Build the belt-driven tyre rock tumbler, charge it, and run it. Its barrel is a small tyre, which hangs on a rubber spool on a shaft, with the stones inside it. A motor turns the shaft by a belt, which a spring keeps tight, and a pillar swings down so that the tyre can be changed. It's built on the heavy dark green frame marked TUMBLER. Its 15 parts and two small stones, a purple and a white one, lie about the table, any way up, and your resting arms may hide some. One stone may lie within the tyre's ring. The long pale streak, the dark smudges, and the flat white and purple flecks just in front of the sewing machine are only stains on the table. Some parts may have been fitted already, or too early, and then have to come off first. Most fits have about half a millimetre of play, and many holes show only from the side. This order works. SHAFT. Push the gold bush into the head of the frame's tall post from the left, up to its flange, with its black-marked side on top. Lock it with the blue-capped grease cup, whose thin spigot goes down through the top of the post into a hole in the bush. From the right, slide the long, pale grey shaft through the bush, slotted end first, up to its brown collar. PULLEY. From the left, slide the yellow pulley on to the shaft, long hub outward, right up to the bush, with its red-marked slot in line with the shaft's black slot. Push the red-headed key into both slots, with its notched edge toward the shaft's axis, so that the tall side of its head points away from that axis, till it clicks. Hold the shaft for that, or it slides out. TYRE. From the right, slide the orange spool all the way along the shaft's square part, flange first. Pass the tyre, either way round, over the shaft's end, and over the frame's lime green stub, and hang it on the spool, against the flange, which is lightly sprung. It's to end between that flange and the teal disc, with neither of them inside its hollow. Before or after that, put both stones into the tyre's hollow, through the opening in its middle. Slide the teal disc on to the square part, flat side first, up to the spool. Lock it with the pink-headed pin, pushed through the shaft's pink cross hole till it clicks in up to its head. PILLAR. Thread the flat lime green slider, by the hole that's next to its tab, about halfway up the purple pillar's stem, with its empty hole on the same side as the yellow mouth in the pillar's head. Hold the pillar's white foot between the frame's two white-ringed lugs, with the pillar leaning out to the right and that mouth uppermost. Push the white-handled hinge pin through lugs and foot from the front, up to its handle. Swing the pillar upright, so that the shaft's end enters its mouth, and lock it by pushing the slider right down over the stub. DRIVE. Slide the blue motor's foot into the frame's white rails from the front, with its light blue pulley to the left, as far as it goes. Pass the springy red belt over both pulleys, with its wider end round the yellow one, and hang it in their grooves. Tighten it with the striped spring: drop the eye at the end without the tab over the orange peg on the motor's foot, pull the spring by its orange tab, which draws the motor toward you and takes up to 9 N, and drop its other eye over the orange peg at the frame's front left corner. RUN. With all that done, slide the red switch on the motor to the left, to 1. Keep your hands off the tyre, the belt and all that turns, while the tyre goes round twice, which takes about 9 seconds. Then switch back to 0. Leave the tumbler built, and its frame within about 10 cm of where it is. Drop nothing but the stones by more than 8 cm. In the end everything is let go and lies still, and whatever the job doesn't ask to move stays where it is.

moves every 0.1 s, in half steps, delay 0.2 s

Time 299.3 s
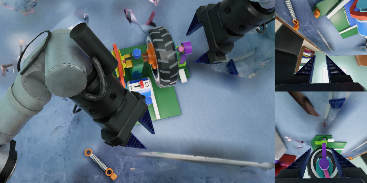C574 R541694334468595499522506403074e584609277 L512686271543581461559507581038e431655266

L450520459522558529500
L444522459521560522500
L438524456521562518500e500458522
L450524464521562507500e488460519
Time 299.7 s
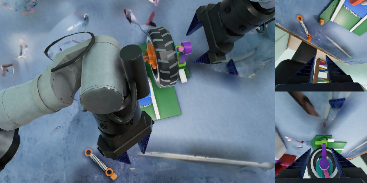C574 R541694334468595499522506403074e584609277 L502690263511593464586509551038e434646273

L464520472519564495500
L481516479520562489500
L489512485520562484500
L494510489519562486500e490464513
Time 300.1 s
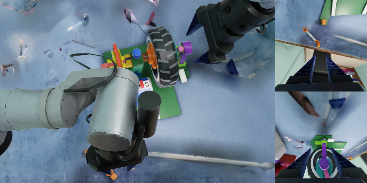C574 R541694334468595498522506403074e584609277 L495694257498597477600504509038e433640276

L495510491518562488500e491454516
L493510497519564491500
L494510498519562491500
L494512498516552494500
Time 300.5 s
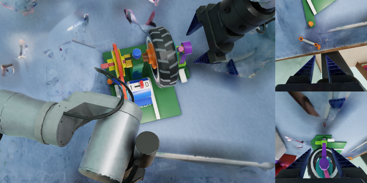C574 R541694334468595498522506403074e584609277 L494696256501600491593496464038e432635277

L494514499513544495500e497460512
L496512500510530498500e497452512
L495510502508520501500
L498506499503512499500
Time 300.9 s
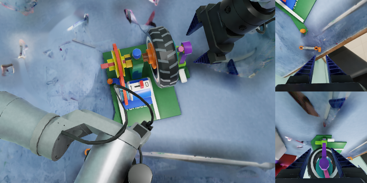C574 R541694334468595498522506403074e584609277 L493699256503600500577498436038e432631279

L500502496
hold
hold
hold
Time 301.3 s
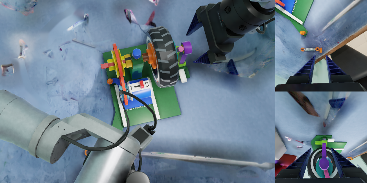C574 R541694334468595498522506403074e584609277 L493700256503600501574498432038e432630279

hold
L501522498
L499544497501500498500
L496552494
L496548494e500514496
L500538496e504506500
